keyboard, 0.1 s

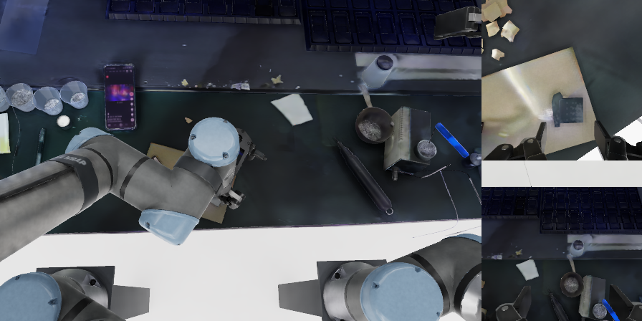R 371 436 368, -1 87 49, 100 -1 3, 88. L 1 821 212, 0 100 0, 83 0 -55, 59. Camera 872, 7 94 33, 100 -8 0

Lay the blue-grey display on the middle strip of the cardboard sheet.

L> f1 x1
